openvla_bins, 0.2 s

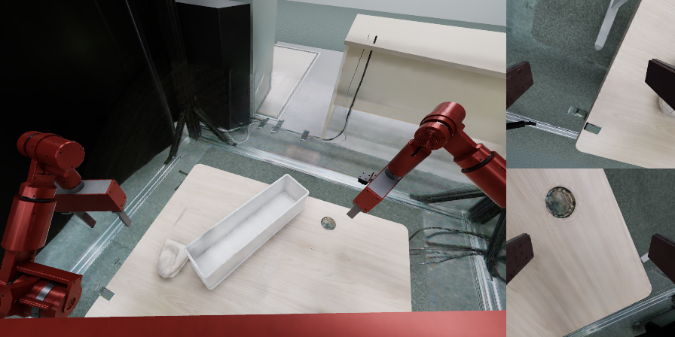R 315 102 699, -5 54 84, 75 -54 39, 94. L -405 153 681, 1 65 76, 100 -2 0, 94. Base. Camera 727, 0 -66 -75

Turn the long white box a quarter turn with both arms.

106 114 132 132 107 103 255 128 128 128 128 128 128 255 128 128 128
